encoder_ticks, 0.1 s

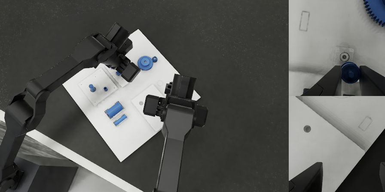R joints 7 101 82 -51 0 0, 399 -201 119, 34 4 -94, 13 -99 0, 39. L joints -22 140 126 -55 1 0, 520 34 59, 34 -15 -93, -39 -92 0, 10. Camera 185 -180 897, 27 11 -96, 34 -94 -1
2127,3199,2979,1468,2048,2045,39,1793,3640,3486,1427,2054,2051,10

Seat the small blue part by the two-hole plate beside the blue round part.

2127,3199,2979,1468,2048,2045,40,1796,3639,3483,1429,2053,2050,3
